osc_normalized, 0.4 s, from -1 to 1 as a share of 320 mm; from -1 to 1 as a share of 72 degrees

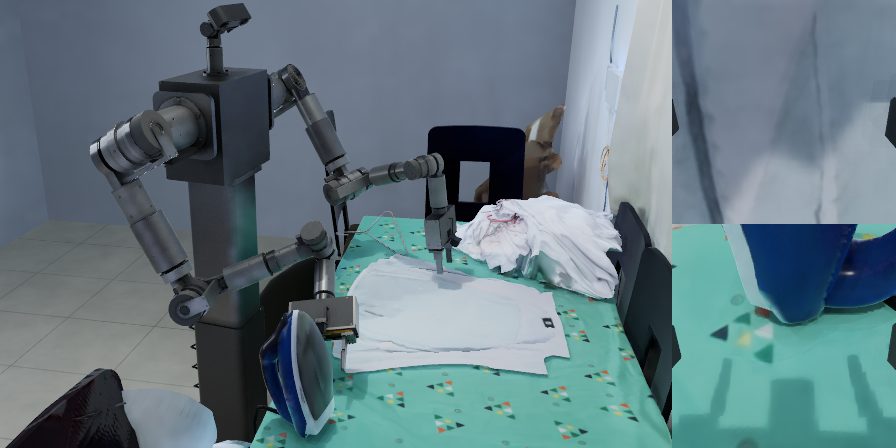R 469 -441 73, 29 -81 -50, -96 -25 -16, 80. L 580 239 51, 14 0 -99, -9 -100 -1, 80. Camera 959 -1671 875, -33 88 -34, 94 35 0

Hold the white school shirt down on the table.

[-0.176, -0.044, 0.044, -0.246, -0.064, -0.258, -1.00, 0.000, 0.000, 0.000, 0.000, 0.000, 0.000, -1.00]
